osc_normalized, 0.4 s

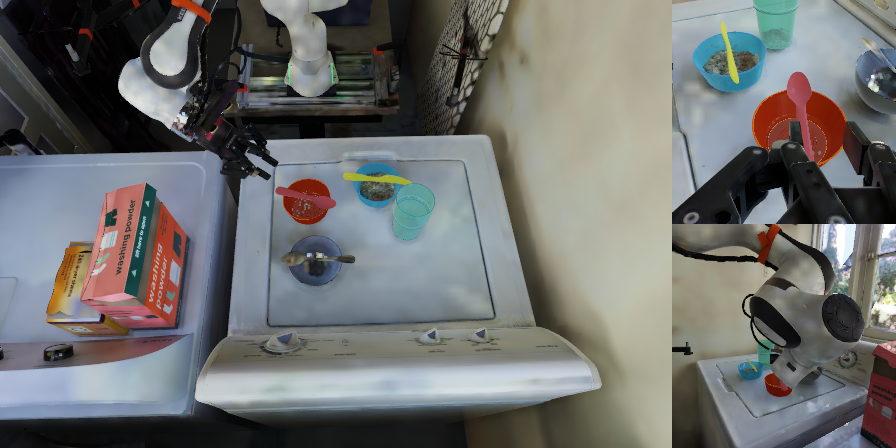R 565 -77 150, 33 80 -50, 92 -39 -1, 36. Camera 1128 66 958, -46 1 -89, 2 100 0

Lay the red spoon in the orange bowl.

[-0.001, -0.004, 0.020, -0.004, -0.008, 0.003, 0.18]
